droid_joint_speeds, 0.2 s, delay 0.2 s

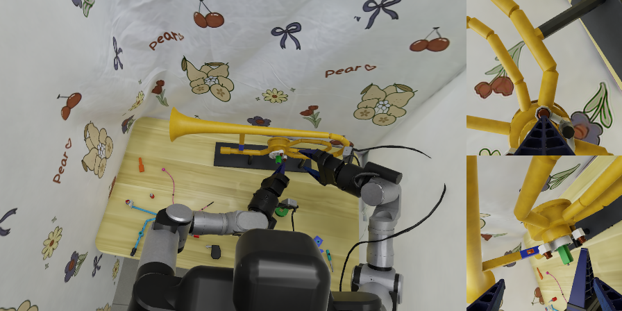R joints -26 -31 -10 -100 -72 74 -39, 493 -166 254, 58 63 -52, -36 -37 -86, 80. L joints -59 17 -86 -78 -36 57 99, 509 -111 158, 87 -42 -25, -1 50 -87, 0. Camera 20 56 1292, 41 2 -91, 7 -100 1

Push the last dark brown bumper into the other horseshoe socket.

[0.00, 0.00, 0.00, 0.00, 0.00, 0.00, 0.00, 0.23, -0.02, -0.01, 0.01, 0.04, 0.01, -0.03, -0.01, 1.00]
